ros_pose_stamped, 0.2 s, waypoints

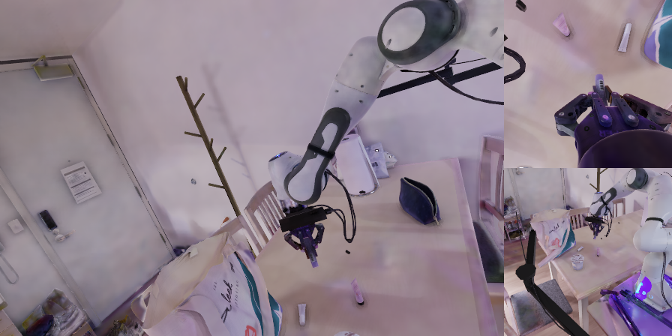R 633 -124 104, 0 6 -100, 89 46 2, 23. Camera 272 528 624, 55 -80 -23, -81 -46 -36
pose: {position: {x: 0.6330, y: -0.1241, z: 0.1041}, orientation: {x: -0.517, y: -0.856, z: -0.024, w: 0.017}}
gripper: {position: 0.0226}

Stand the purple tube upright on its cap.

pose: {position: {x: 0.5747, y: -0.1226, z: 0.1091}, orientation: {x: -0.595, y: -0.790, z: 0.090, w: -0.118}}
gripper: {position: 0.0000}
